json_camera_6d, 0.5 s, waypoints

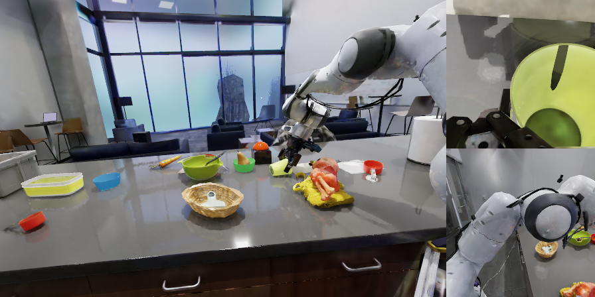R 287 101 930, -43 90 12, 18 21 -96, 72. Camera 387, -7 -96 -26
{"arm": {"position": [0.287, 0.101, 0.930], "rotation": [0.887, 0.388, 0.250, 0.178, 0.211, -0.961], "gripper": 0.072}}

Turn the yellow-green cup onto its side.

{"arm": {"position": [0.283, 0.101, 0.934], "rotation": [0.878, 0.399, 0.263, 0.173, 0.248, -0.953], "gripper": 0.032}}
